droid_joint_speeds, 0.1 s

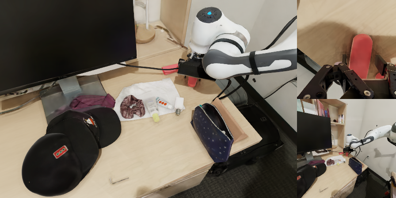R joints -43 63 51 -82 -66 125 77, 743 -107 18, 14 -15 -98, 75 66 0, 58. Camera 316 398 686, 51 -33 -79, -54 -84 0

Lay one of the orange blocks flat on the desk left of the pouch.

[0.00, -0.01, -0.01, 0.00, 0.01, 0.00, -0.01, 0.34]
